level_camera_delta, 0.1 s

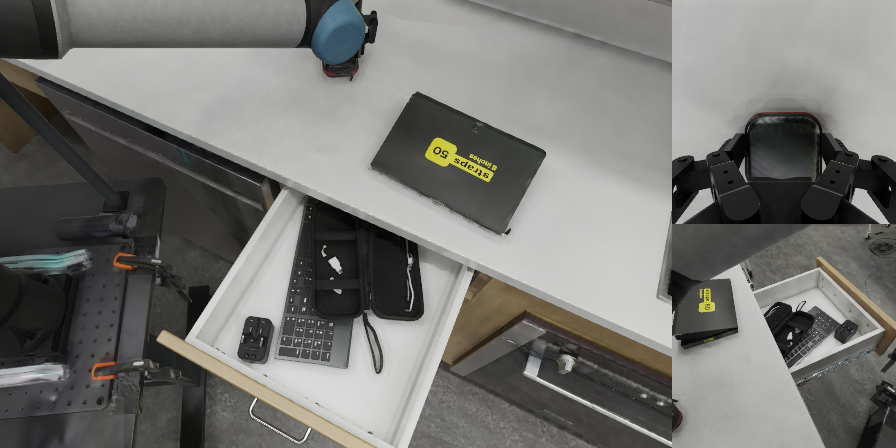R 6 620 706, -1 98 18, 100 0 7, 68. Camera 653, 0 89 45, 100 0 0

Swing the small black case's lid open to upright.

R498497498516500502492
